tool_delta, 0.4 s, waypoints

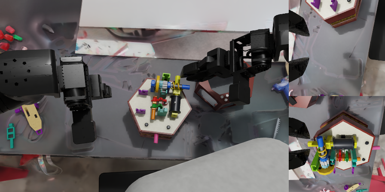R 135 728 304, -58 82 5, -81 -58 10, 24. L -149 694 226, -4 98 17, -99 -2 -13, 50. Camera 914, 0 95 31, 100 0 0

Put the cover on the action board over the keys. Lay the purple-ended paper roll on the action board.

R500500500500500500501 L488576515499501491508
